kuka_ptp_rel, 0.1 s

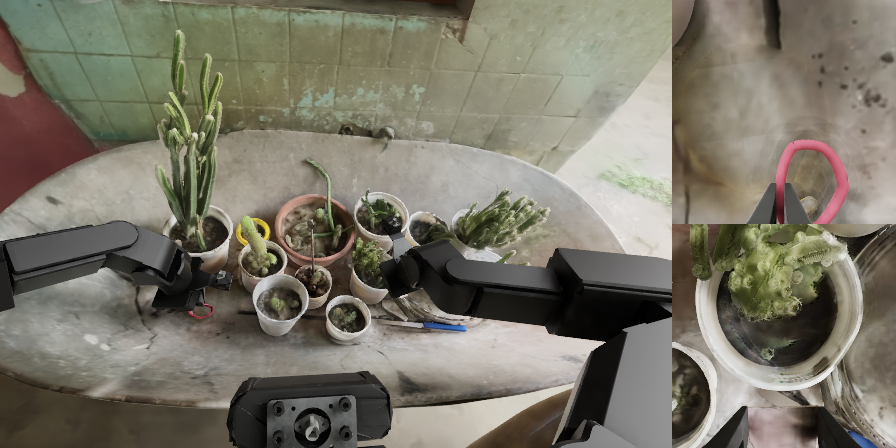R joints -71 49 92 -124 -79 -58 58, 399 -192 120, 36 9 -93, 30 -95 2, 34. L joints 82 -48 -108 95 54 -41 -42, 399 203 61, 3 -22 -98, -99 14 -6, 4. Camera 46 8 720, 64 -12 -76, -9 -99 8

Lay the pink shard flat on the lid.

R: PTP_REL {A1 1.55, A2 0.11, A3 -1.24, A4 3.60, A5 -0.93, A6 0.60, A7 -1.27}
R: GRIP(23.1)
L: PTP_REL {A1 -0.62, A2 0.73, A3 -0.01, A4 -0.40, A5 -0.31, A6 0.47, A7 0.11}
L: GRIP(0.0)
